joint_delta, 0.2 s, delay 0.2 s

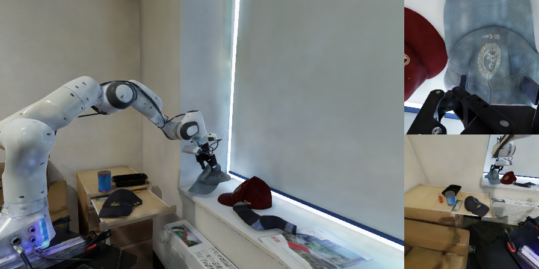R joints -8 54 -13 -71 9 142 1, 788 -265 164, 26 -16 -95, 41 91 -4, 79. Camera -405 -812 516, 89 44 -11, 45 -89 2

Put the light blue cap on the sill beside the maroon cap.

R475568523582518494483460
